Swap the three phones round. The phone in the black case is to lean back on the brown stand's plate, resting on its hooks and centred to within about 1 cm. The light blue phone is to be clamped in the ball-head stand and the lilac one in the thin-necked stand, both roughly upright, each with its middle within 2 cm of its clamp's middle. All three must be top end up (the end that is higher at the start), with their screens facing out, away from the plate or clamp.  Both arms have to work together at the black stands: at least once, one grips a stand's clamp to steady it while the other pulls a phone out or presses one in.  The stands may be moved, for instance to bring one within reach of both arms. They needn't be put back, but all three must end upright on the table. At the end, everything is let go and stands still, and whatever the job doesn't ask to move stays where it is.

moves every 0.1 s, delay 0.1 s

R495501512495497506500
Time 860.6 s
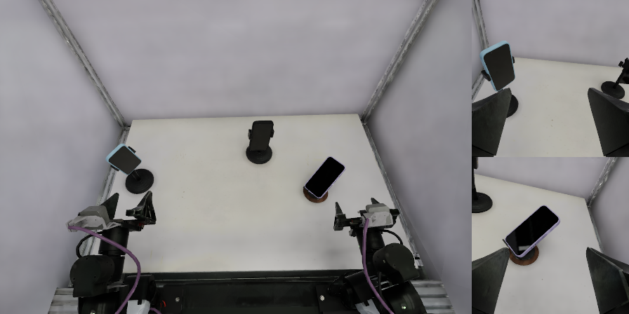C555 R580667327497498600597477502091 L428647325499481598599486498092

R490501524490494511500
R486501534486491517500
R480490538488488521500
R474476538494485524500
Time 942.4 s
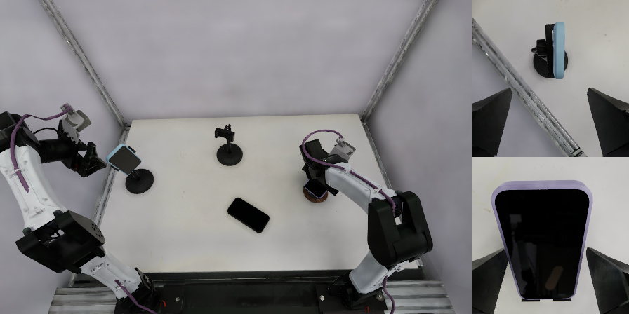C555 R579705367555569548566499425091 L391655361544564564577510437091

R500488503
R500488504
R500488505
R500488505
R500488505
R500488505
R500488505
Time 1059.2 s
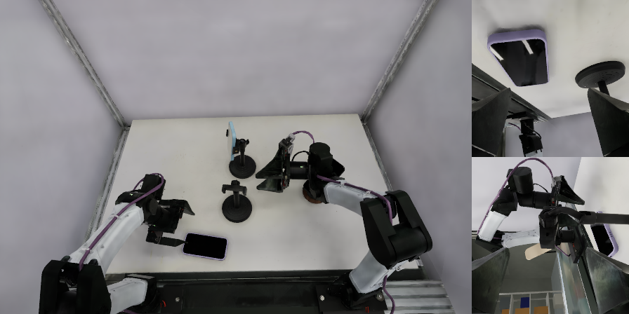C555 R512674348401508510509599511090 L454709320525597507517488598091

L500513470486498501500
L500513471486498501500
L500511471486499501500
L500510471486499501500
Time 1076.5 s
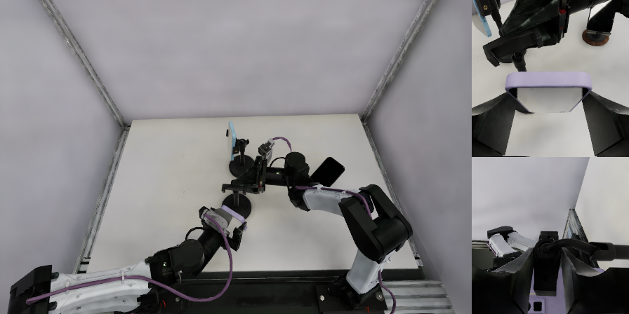C555 R494676346401505515507599513031 L495676321555512582583503444076

L504465505505500489490
L504465505505499489490
L504465505505499489490
L504465505505499489490
L504465505505499489490
L504465505505499489490
L504465505505499489490
L504465505505499489490
L504466505505499489490
L503469505505499490490
L502477503503499492490
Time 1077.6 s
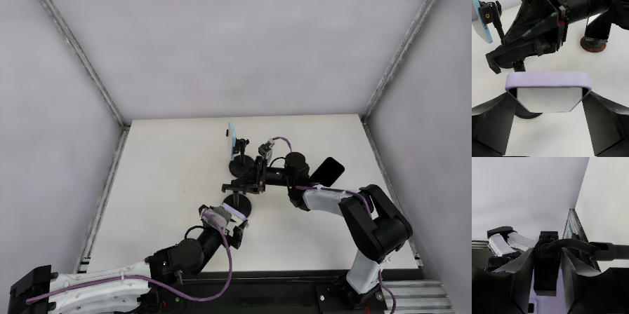C555 R494676346401505515507599513031 L496672321556508583583500444076

L500486502502500495490
L500489501502500496490
L500490501502500497490
L501490501501500497490
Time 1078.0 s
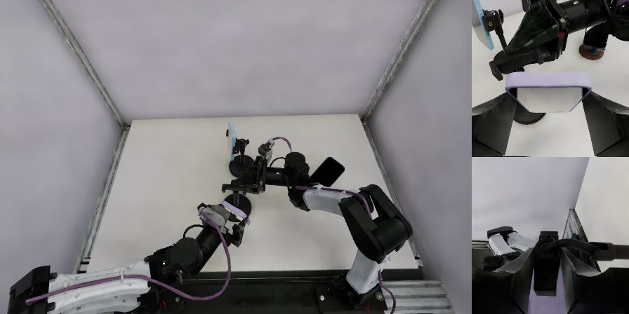C555 R494676346401505515507599513031 L496670322555505583583499444076

L501491500501500497490
L501491500501500497490
L503491508501501498490
L504490516502503500490
L506490523502504501490
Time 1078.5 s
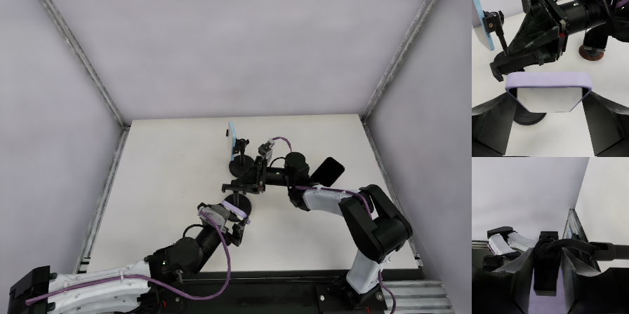C555 R494676346401505515507599513031 L496669324555504583584499445076

L510492523502506502490
L512494517501507502490
L513493513501507501490
L511491511501505500490
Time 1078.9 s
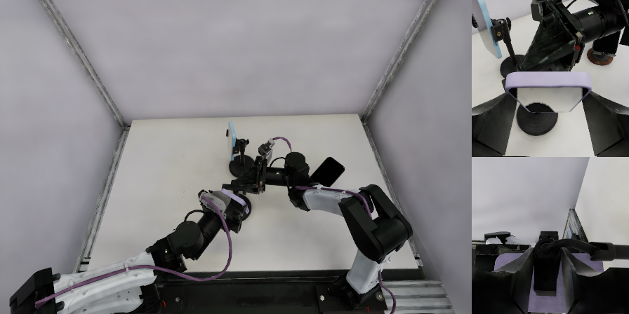C555 R494676346401505515507599513031 L496669331555506583583501444076

L510491511501504500490
L508492512
L507492513
L506493509
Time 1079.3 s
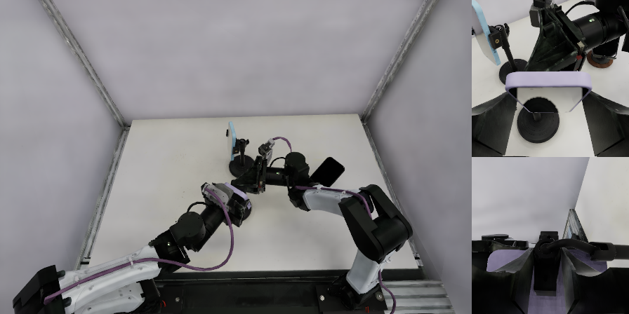C555 R494676347401505516507599513031 L498668335557507582582502443076

R500499498 L505492506
R500499497 L504492503
R500499497 L503492502
R500499496 L497492504501498499490
